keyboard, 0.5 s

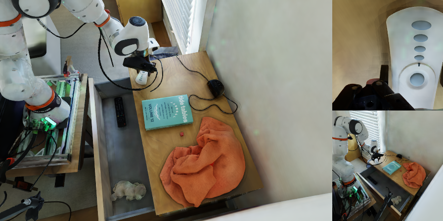R -133 946 731, -2 100 -1, -96 -2 30, 58. Camera 967, -1 89 46, 100 1 0

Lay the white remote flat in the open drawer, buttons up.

> w1
